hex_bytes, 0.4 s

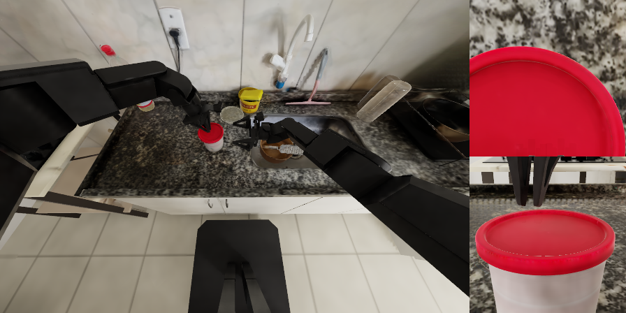R 3 432 365, -100 -1 0, 0 1 100, 100. L -107 396 353, 33 94 -7, -18 -1 -98, 9. Base. Camera 520, 0 87 50, 100 0 0

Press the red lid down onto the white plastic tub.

7FB80D72A7E77F37FB00085B7ED50583C804800995800800800
